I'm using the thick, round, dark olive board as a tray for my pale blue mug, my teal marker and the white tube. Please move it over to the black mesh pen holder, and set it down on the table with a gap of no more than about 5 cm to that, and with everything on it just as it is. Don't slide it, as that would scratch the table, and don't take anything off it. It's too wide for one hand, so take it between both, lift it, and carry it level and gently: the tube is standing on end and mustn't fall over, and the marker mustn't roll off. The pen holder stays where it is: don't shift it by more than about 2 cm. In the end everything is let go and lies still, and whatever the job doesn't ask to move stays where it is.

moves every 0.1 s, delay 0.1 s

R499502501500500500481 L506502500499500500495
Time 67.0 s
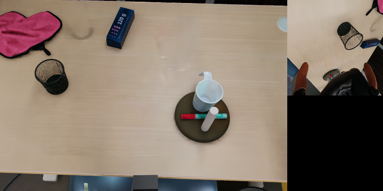C563 R600660330455577545509454588099e617589254 L397665338554578533506458591104e378587264

R497505501499500500481 L511504500499500499495
R493512504497500501492 L529508499496500497500
R489517506496499502500 L544512499494500496500
R485523507493499503500 L562515499491501492500
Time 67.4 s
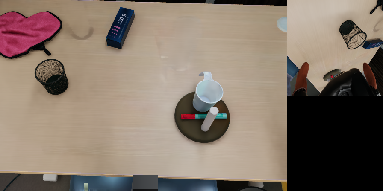C563 R598663331454578543509456590082e616590255 L404668338554579530505461592102e379588266

R484527508491499503500 L569518499488501490500
R482529509490499503500 L573518499485501489500
R482529508489499504500 L574517499484501488500
R482528508489499504500 L574517498483501487500
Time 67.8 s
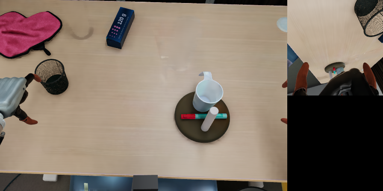C563 R592674334450580532510468594082e615593260 L430675337562577515503478598102e382595273

R482527508489499504500 L575517497483501488500
R482528507488499504500 L575517497483501488500
R483528507488499504500 L575518498483500488500
R482528506489498504500 L573520498484501489500
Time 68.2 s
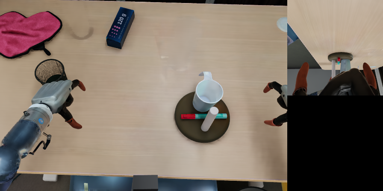C563 R586685337445581518510485598082e613595267 L459683335573568497502503600102e391605288

R481527506489498504500 L572520498485501489500
R481528505490499504500 L571522496486501491500
R480527505491499503500 L571524496487501492500
R481526503494499502500 L567525495490501494500
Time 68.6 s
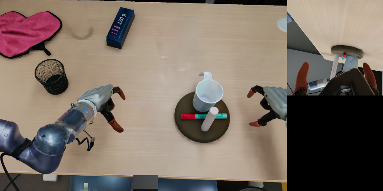C563 R579697339440580505509500600082e610599274 L486692334581557484503523597102e408614300

R482523503496500502500 L560525495493501495500
R486519501 L547522495497501497500
R488515501 L537518495
R493509501 L523512496
